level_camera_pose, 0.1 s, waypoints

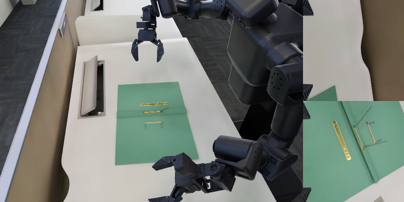R -21 666 948, 0 90 -44, -95 13 27, 108. L -10 720 335, -81 58 9, 11 0 99, 108. Camera 833, 0 70 71, 100 0 0
R495667487500590456405513527108 L498680334419558509511500599108

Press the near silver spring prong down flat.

R495667484499590456405513528108
